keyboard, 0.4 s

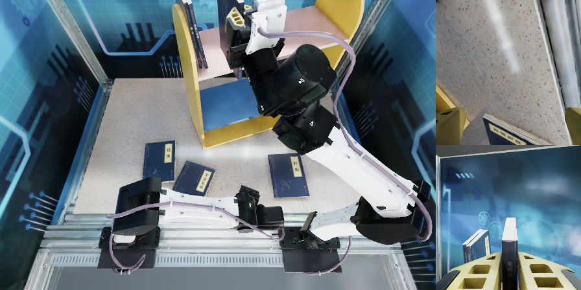R 38 237 415, -32 -34 88, 95 -7 32, 10. L 78 769 213, 7 87 48, -34 48 -81, 79. Camera 849, 0 86 50, 100 1 0

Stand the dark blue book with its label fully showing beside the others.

R> a7 f7 w11 i1 x10 L> d4 f6 w3 k2 q1
